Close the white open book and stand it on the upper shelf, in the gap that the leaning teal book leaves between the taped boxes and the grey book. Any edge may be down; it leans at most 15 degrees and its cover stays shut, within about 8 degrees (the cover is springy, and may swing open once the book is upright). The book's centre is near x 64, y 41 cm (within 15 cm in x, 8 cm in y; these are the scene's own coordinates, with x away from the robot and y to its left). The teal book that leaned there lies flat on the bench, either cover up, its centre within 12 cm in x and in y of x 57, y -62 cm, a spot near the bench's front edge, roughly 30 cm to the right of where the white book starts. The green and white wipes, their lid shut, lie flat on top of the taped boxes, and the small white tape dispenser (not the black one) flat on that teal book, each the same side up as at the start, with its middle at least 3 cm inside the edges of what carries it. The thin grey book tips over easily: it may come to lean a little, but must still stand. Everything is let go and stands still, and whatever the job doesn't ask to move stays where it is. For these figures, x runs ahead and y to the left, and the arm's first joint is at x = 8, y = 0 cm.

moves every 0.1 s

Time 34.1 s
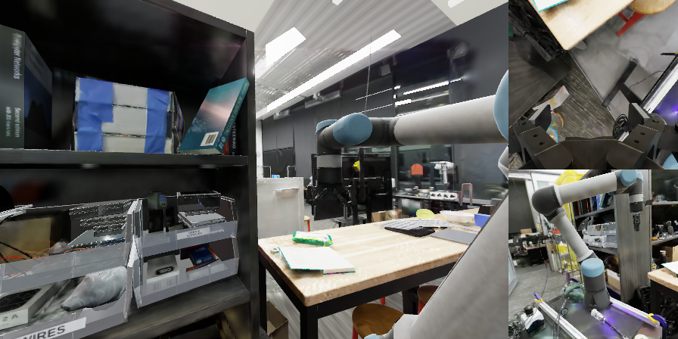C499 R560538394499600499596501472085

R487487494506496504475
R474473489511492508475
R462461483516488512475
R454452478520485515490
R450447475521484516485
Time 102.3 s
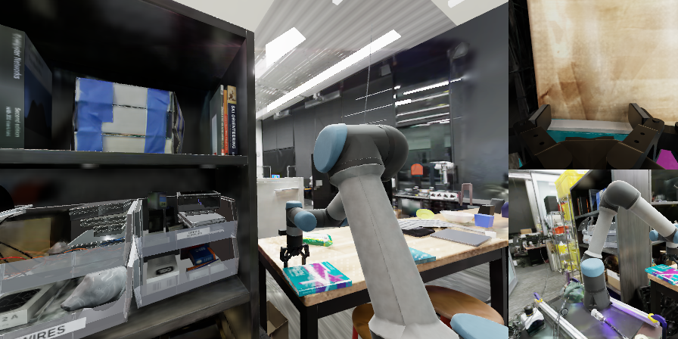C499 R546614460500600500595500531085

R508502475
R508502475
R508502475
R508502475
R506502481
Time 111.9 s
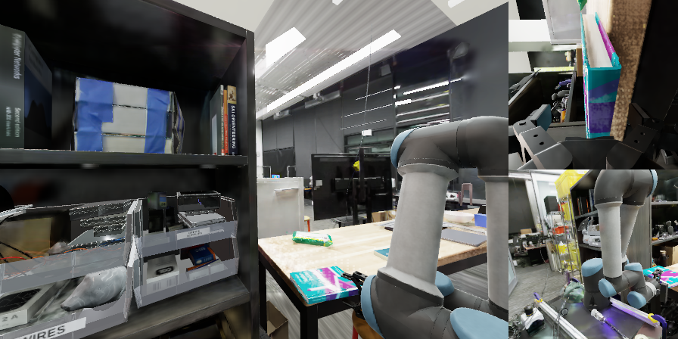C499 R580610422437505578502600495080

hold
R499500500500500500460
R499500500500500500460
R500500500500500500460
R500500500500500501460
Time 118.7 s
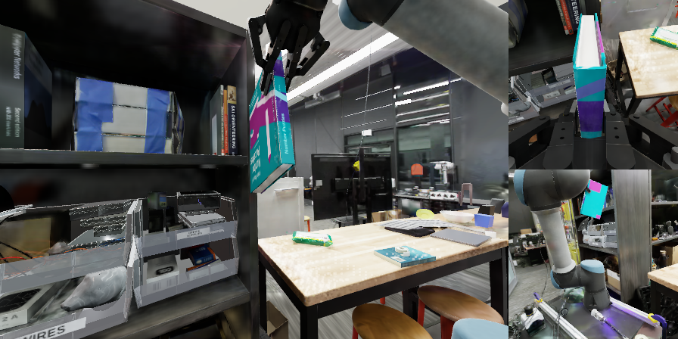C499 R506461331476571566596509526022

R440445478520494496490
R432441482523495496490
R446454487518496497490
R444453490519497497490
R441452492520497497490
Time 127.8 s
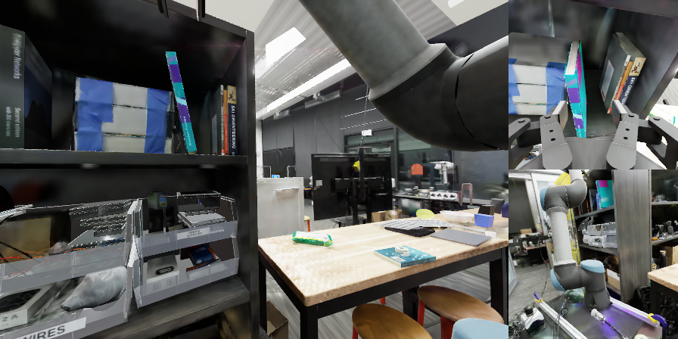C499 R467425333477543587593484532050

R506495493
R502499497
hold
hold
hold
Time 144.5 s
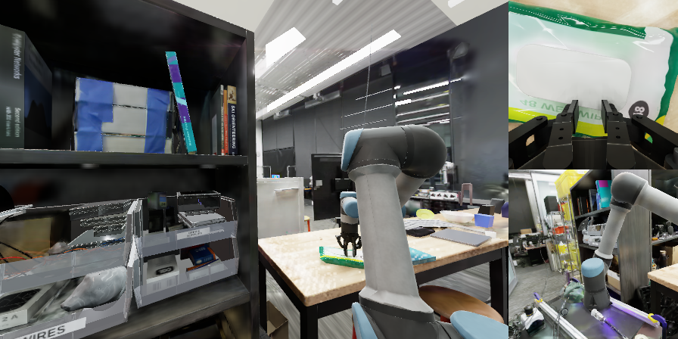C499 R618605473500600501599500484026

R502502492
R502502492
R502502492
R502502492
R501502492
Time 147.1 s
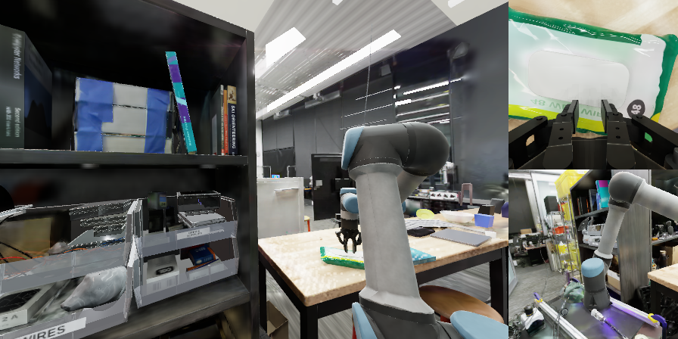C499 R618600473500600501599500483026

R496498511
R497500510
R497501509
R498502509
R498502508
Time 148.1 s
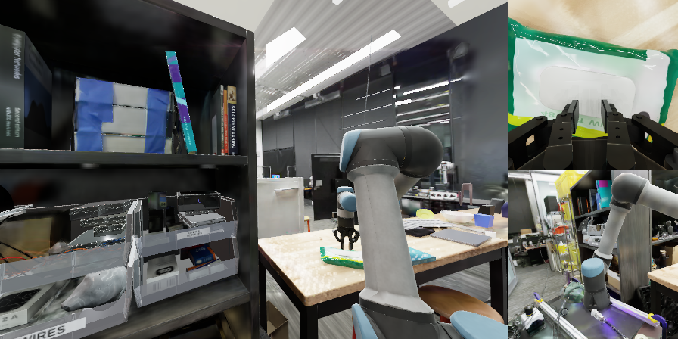C499 R616599478500600501599500483026

R499502504
R499502504
R499502504
R499502504
R499502504
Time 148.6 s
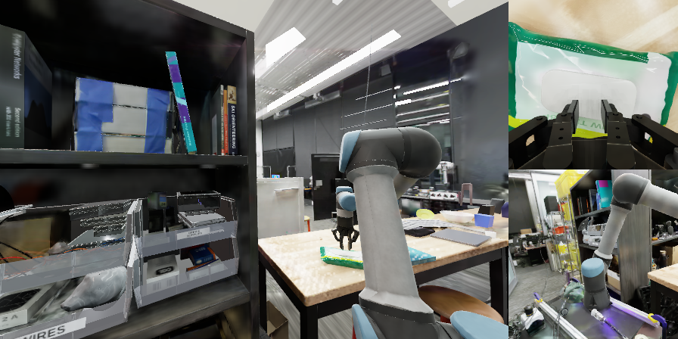C499 R616599479500600501598500482026

R499502504
R499502504
R499502504
R499502504
R499502503
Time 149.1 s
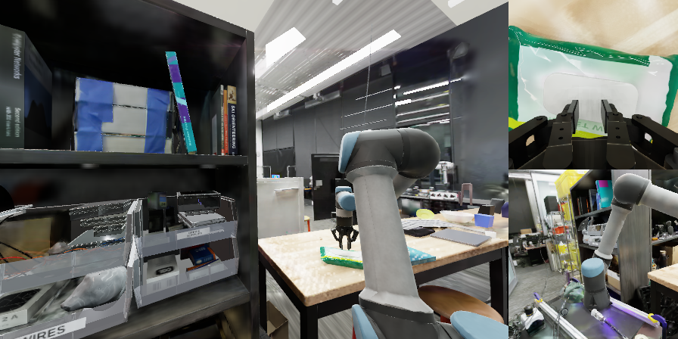C499 R615599481500600501598500482026

R499503503
R499503502
R500503501
R500502501
R500502500
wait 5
R500505500
R500511500
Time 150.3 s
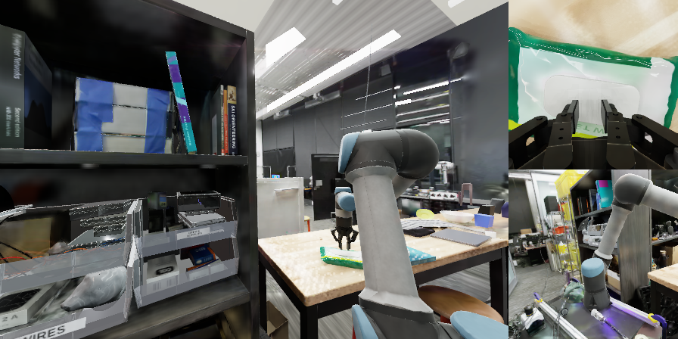C499 R615600481500600500598500482026

R500516500
R500519499
R500517499
R500513499
R500509499
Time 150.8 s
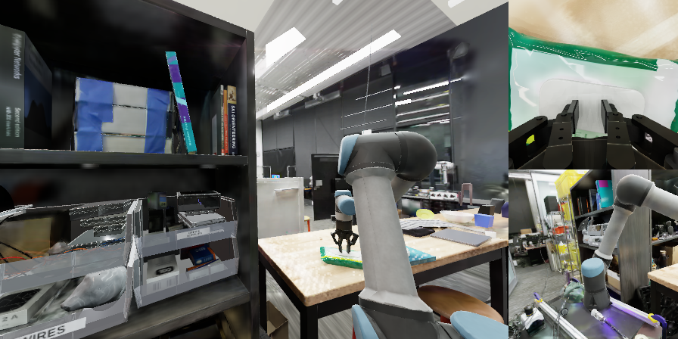C499 R615604481501600501598500482026

R500507499
R502505493500503501500
R504504487500507501500
R505503481499510501500
R507503477499512500500
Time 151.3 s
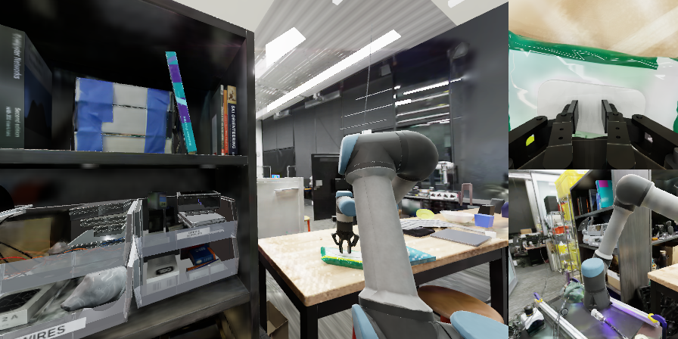C499 R616605480500600502598500478026

R508503474498513500500
R508503473498513500500
R509503472498514501500
R509503472498513501500
R509502472499514501500
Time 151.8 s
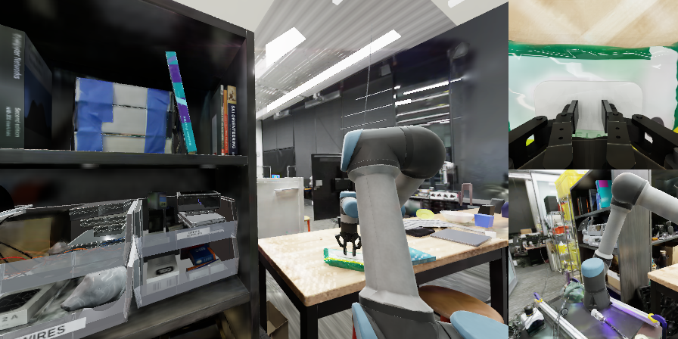C499 R618605474500600502594500465026

R509502472499514500500
R510503469499516500500
R511503464499518501500
R511503465499517501500
R510503468498516501500
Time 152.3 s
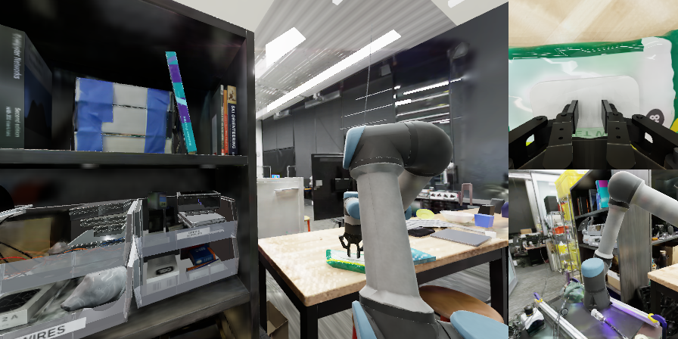C499 R620605468501600502589500454026

R510503466498517501500
R509503467498516501500
R509502469498515501500
R510503466498517501500
R512503461499520501500
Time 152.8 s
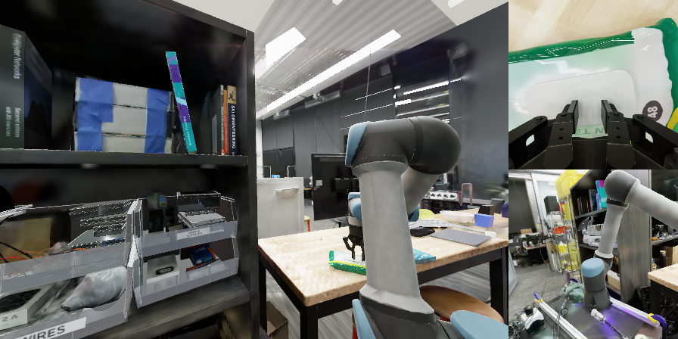C499 R623605462500600502582501443026

R511503464499518500500
R509502467499516500500
R509502467499516500500
R511502463499519500500
R510502465499517500500
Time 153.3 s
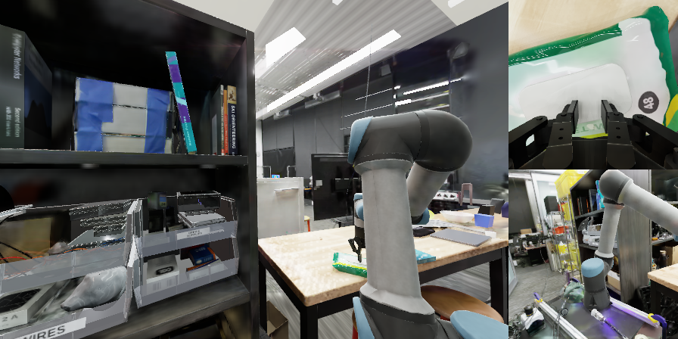C499 R625605454501600502572501431026

R508502473499513501500
R505502481499509501500
R503501487498505501500
R501494491498503501500
R500486493
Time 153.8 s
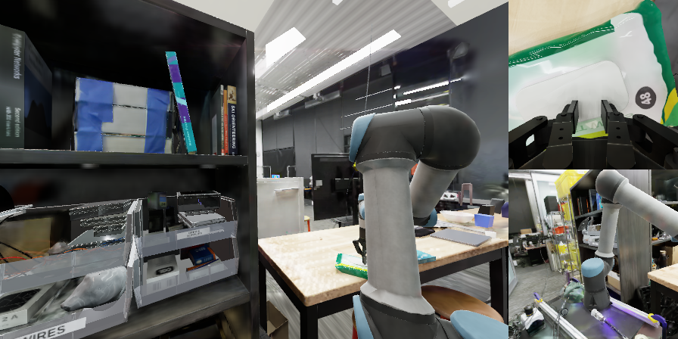C499 R627605450500600501566501425026

R500474494
R501463497
R501467498
R501475499
R501484500
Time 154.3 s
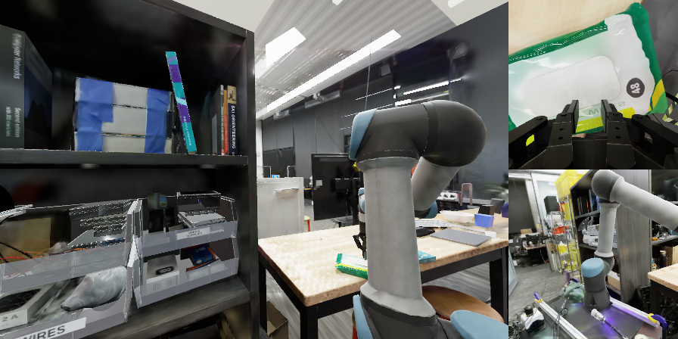C499 R627598448499600500565500424026

R501491500
R500500500
R500500500
hold
hold
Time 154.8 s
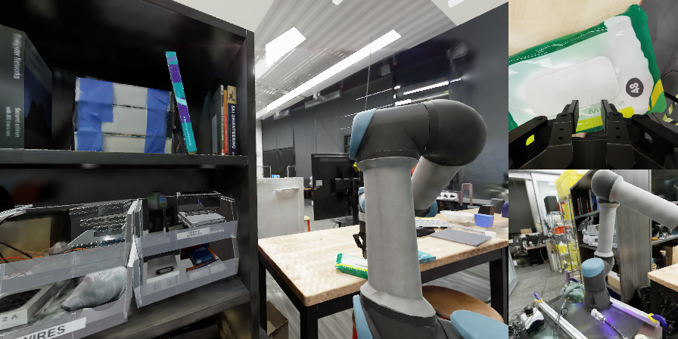C499 R627597449500600500565500424026

hold
hold
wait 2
R504484497502499503540
R509470495505499506540
R516455490510498512540
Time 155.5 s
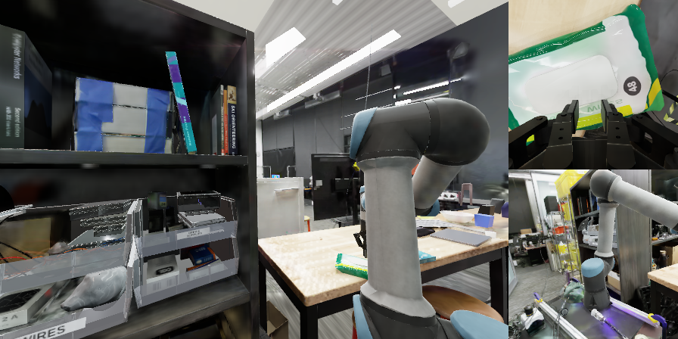C499 R627595448497600501565503424031

R523444487514497516540
R528438485517496519540
R531435484519496520535
R533433483520496521521
R533432483521496521519
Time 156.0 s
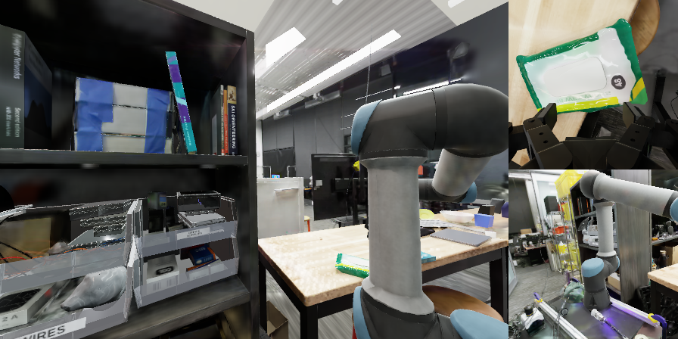C499 R635578443477596516565527429077

R534431483521496521512
R534431482521496522500
R526446487516497516500
R519462491512498511500
R511476496507499506500
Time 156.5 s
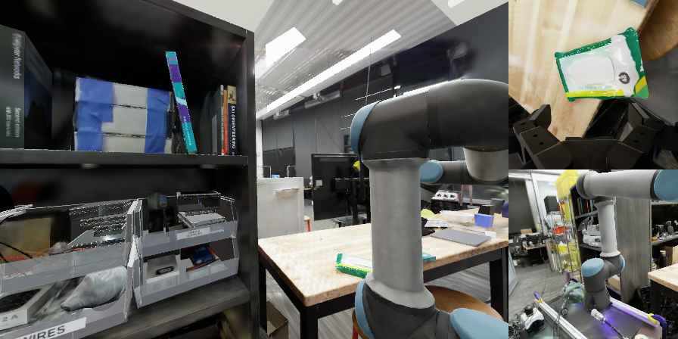C499 R643561438459586531559551438085

R506486498504499502500
R504491500
R502494500
R502496501
R501497501
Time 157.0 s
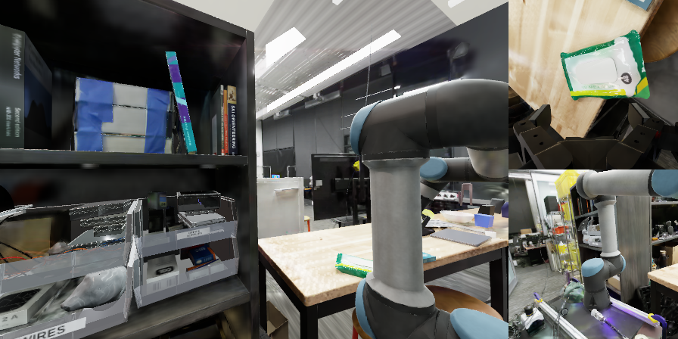C499 R645559438457584533559554440085

hold
hold
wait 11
R500503499500499501500
R502509499500498504500
R504518499501495507500
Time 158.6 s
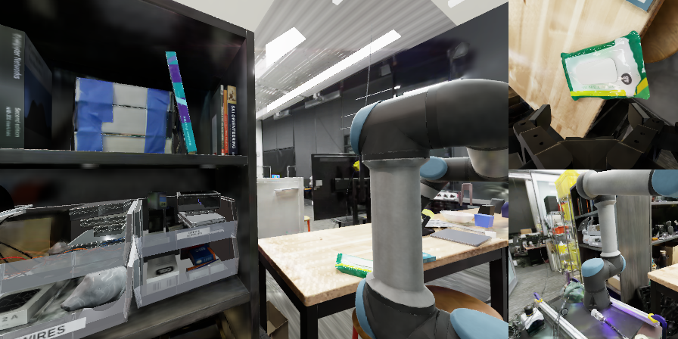C499 R645559438457584533559554440085

R506529498502491511500
R509538497504488515500
R511546496506486520500
R513553495509485524500
R514557494512485527500
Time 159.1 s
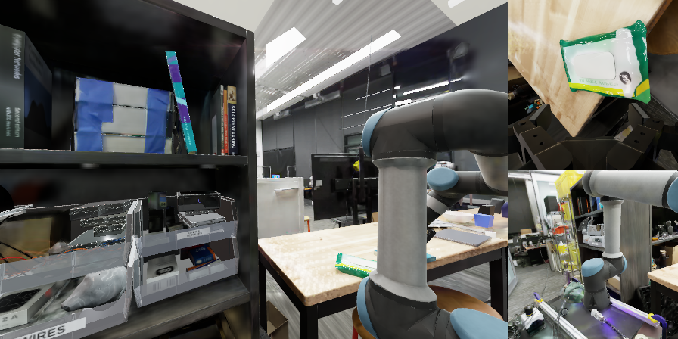C499 R647571437439574529556566450085

R515559494515487529500
R516560493518489530500
R517559493521492531500
R518557493523496530500
R519555493525500529500
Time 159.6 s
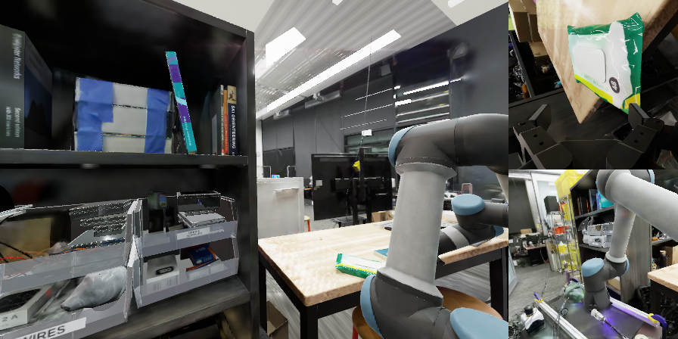C499 R651589434417545532536588469085

R519551493525504527500
R519547494524507524500
R518542494521508521500
R517537495519509517500
R515530496515508514500
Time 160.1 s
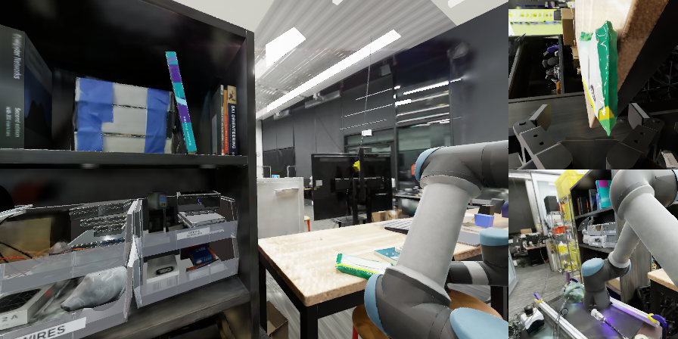C499 R655603432411515543512599490085

R512522497511507510500
R509515499507505506500
R506509500504503503500
R505505500502502501500
R504502500
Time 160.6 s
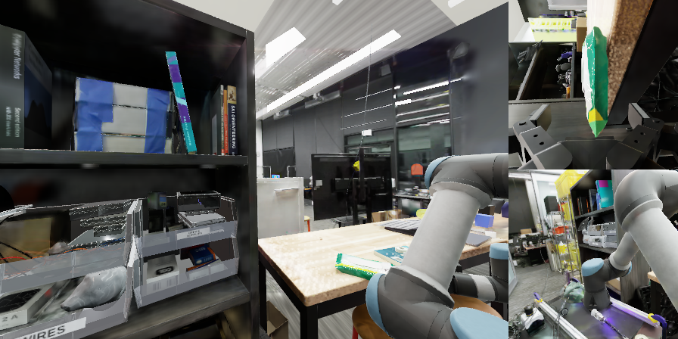C499 R657607432413506548505600497085

R503501500
R503501501
R502501501
hold
hold
hold
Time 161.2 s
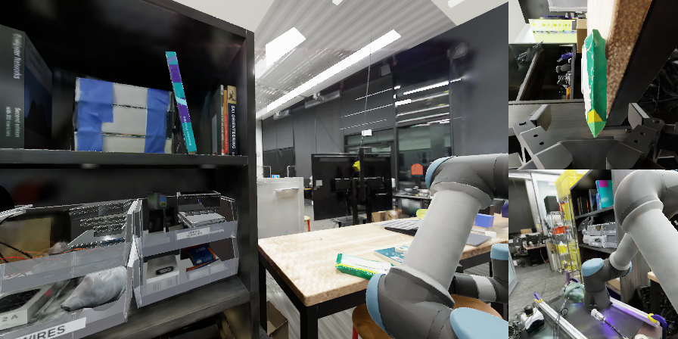C499 R658608432413506549505600497085

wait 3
R482502511
R449506530
R431508538
R438506533
R455503523
R473501513
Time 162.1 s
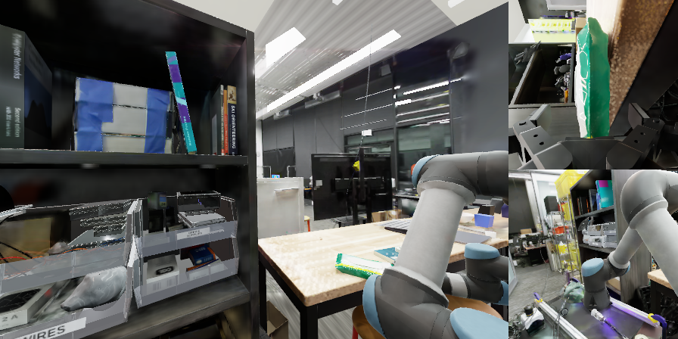C499 R643610441413505549505600497085

R486499506
R493499503
R496498501
R497498500
hold
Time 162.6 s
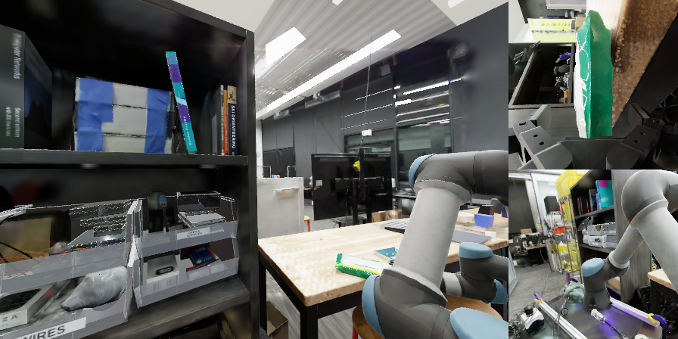C499 R640610442413505549505600497085

hold
hold
hold
hold
hold
R501501500500500501460
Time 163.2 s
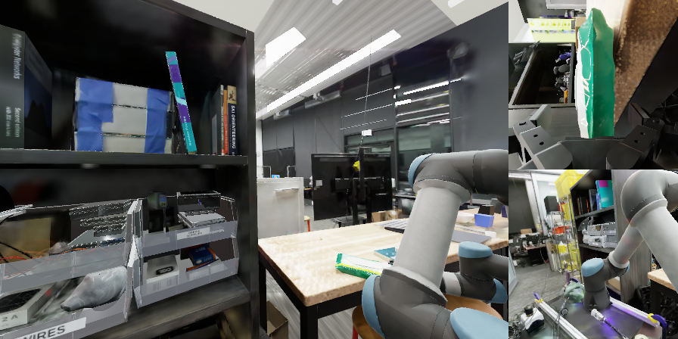C499 R640609442413506549505600497085

R501501500500500501460
R501501500500500500460
hold
R501501500500500500460
R501501500500500500460
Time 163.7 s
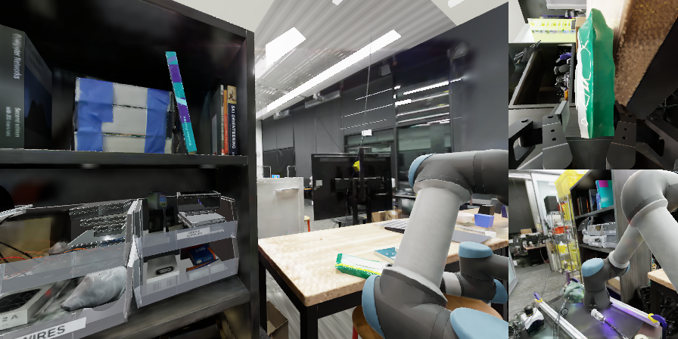C499 R640609442413505549505600497046

R501501500500500500460
R501501500500500500460
R500500500500500500461
R500500500500500500473
R500500500500500500475
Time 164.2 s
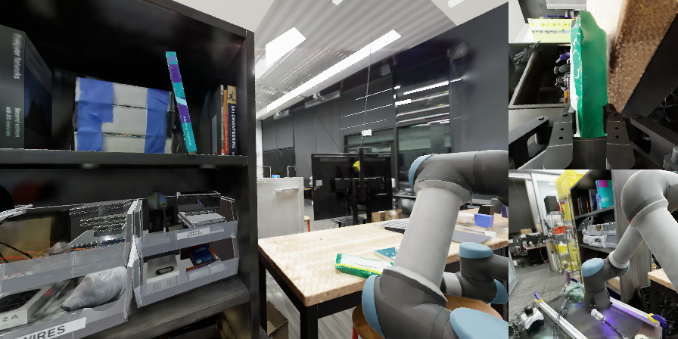C499 R641610442413505549504600497024

R500500500500500500476
R500500500500500500476
R499487499
R497474499
R483458491499494498490
R468445483497488496490
R453438474495482494490
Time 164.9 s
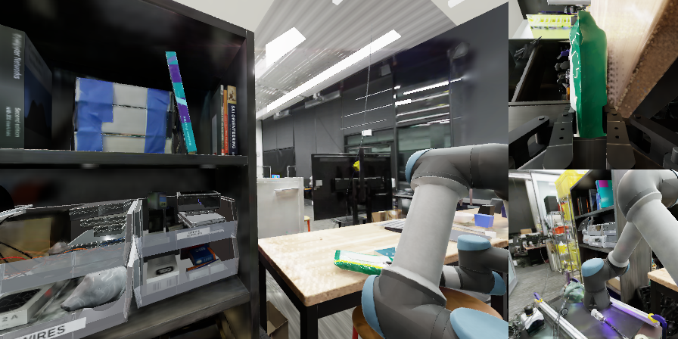C499 R638602440411507545506600497024

R443435468493479492490
R453450473494483494490
R450452469494482493490
R448452465493482492490
R442449459492479490490
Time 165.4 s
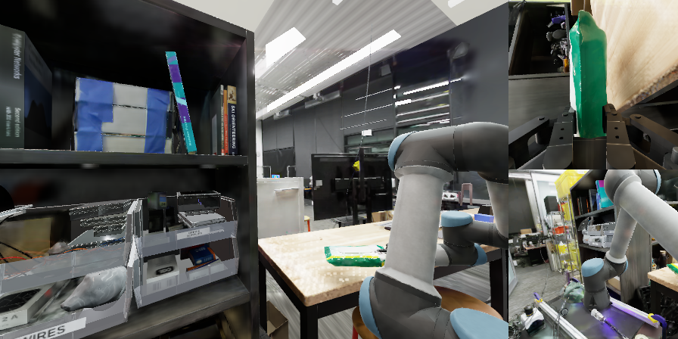C499 R623586431405516526515599493024

R437446454492478488490
R450458463493483491490
R449458461493482490490
R448458459493482489490
R443454454493480487490
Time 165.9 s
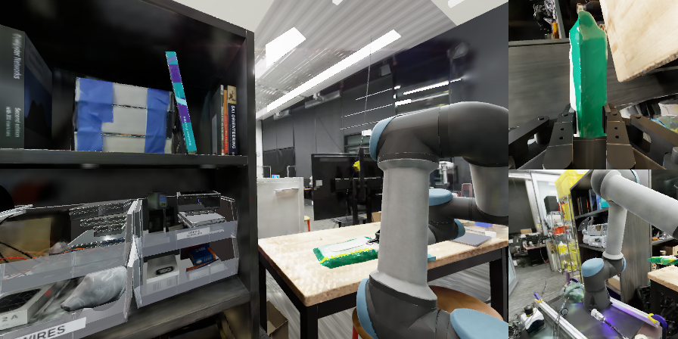C499 R607572419404528505527596490024

R439451449493478486490
R452461459494483489490
R451460457495483488490
R450458456495482487490
R445453452495481486490
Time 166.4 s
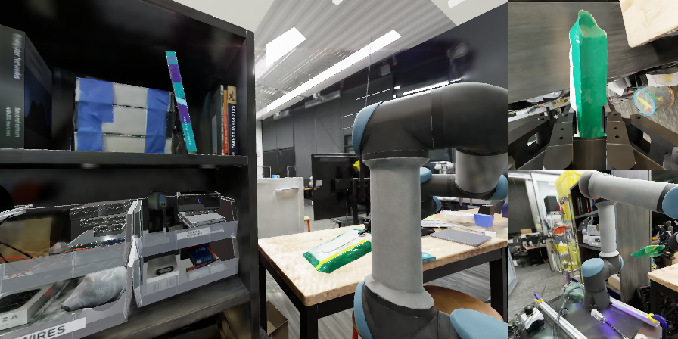C499 R592559406410540485542590491023

R441449449495480484490
R454459460497485488490
R454457459498485487490
R452455458498485487490
R447450455499485485490
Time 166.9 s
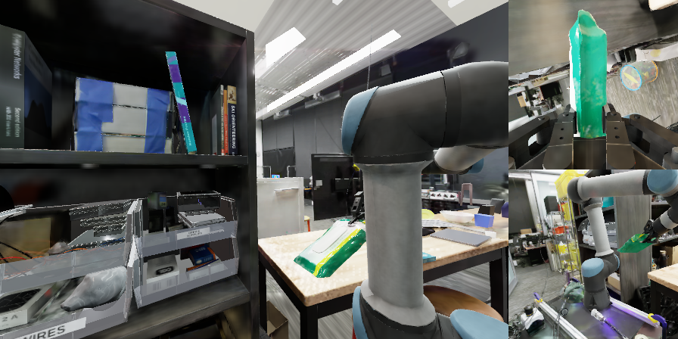C499 R577546393420551468555583497023

R443446452499485484490
R455458462500489488490
R454457460501490488490
R452455459501491487490
R447451454502492486490
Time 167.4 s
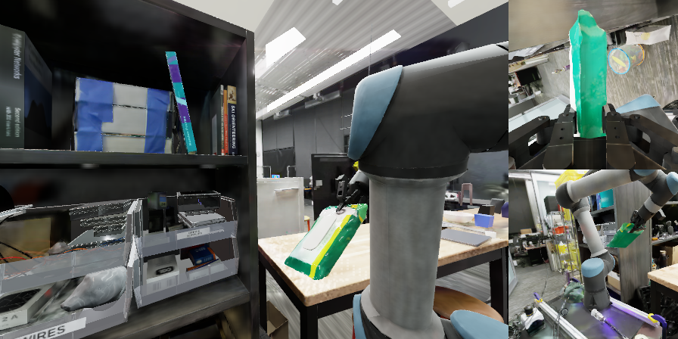C499 R563532381433562459566575504023

R442447451503493485490
R454459460503495488490
R453458459504497489490
R452458457505499489490
R447453452507501489490
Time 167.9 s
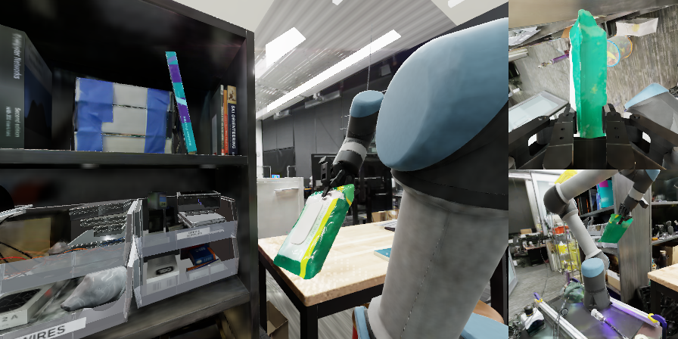C499 R548519369444571458575565510023

R443450448508503488490
R455460458507503491490
R454459456507505493490
R453457454508506494490
R449452450509508496490
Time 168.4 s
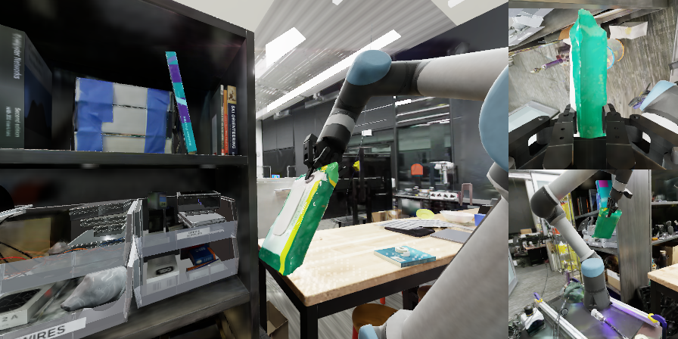C499 R533506355450580465582556512023

R446447446511510497490
R458458457509508499490
R458455456509509501490
R457452454509509504490
R452446450509510507490
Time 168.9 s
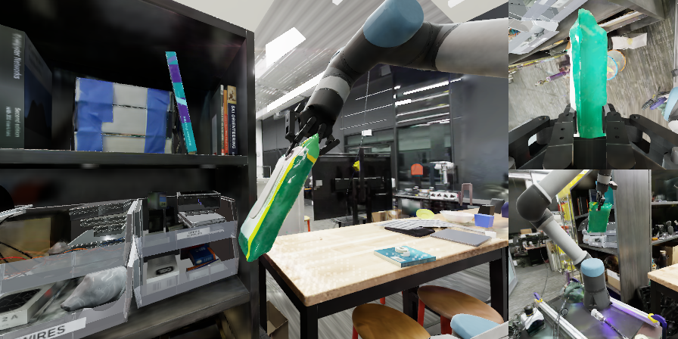C499 R519493342449583478584554509023

R462456460507508506490
R460452457508508509490
R457449456508507512490
R452444452510507515490
R461454461508505513490
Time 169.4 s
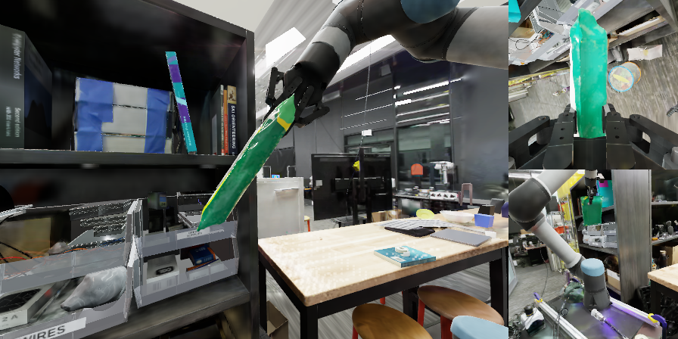C499 R506478330441580490580560507023

R456452460508505516490
R452450461509504518490
R443447460511505522490
R436444459512506526490
R449456467509505521490
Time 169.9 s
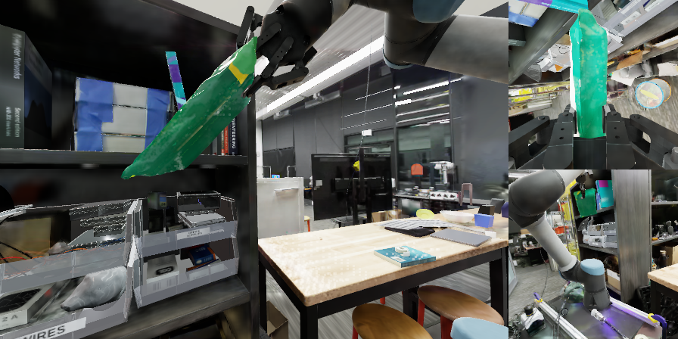C499 R491464319427568502568573511023

R448457467509506523490
R447457468510506524490
R444455467511509526490
R442453466511511527490
R444454465511514528490
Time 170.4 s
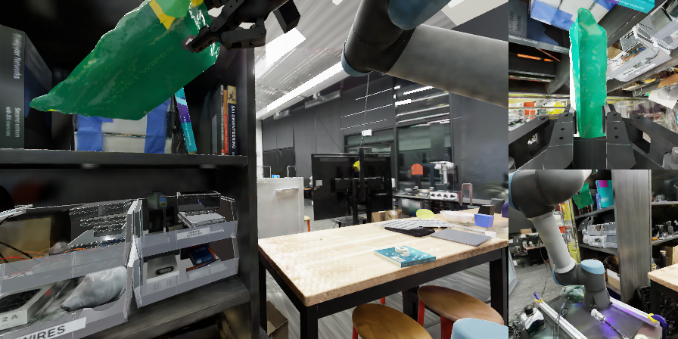C499 R474451310413547515549586516023

R447454465510516528490
R452456466509519527490
R457458467507522525490
R463462470505525523490
R467465473502527521490
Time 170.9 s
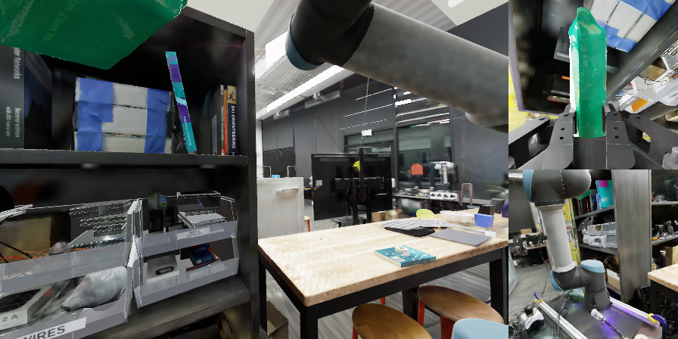C499 R459438301410521537529594517023

R471469477500528519490
R474472481497529518490
R476475486494529518490
R478477490492528518490
R479479495491528518490
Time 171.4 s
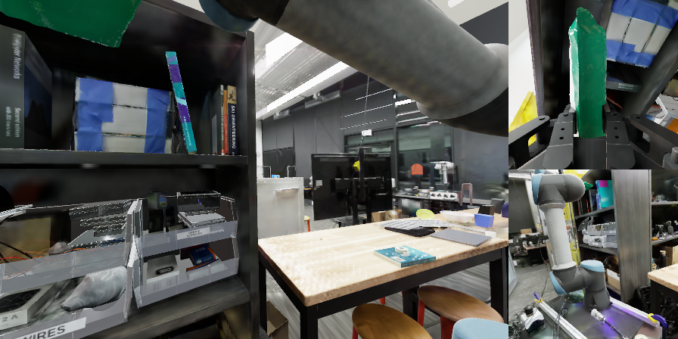C499 R450430296422507563515599508023

R481481497490527518490
R486486499492520514490
R492491499494514510490
R496495499496508506490
R499497499498504503490
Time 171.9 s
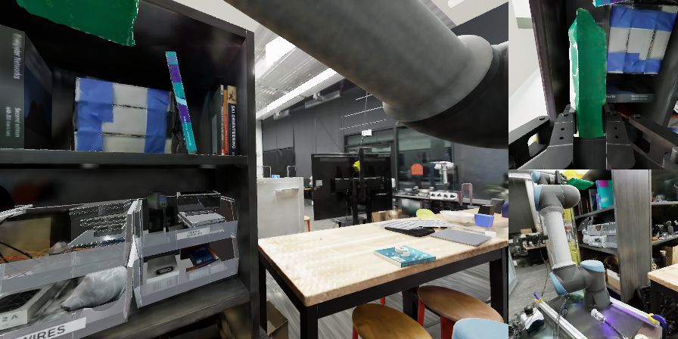C499 R445427296436503576503600499023

R500498499
R501499499
hold
hold
hold
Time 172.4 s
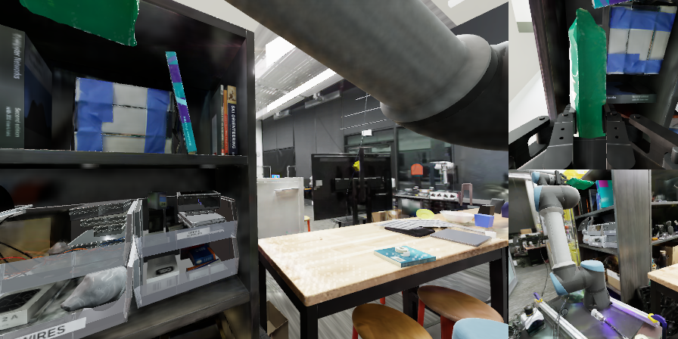C499 R445426296437503577502600498023

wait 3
R491500511500502500490
R469502540500507500490
R443505582500514500490
R421511629500522500490
R433511615500519500490
R452509588500514500490
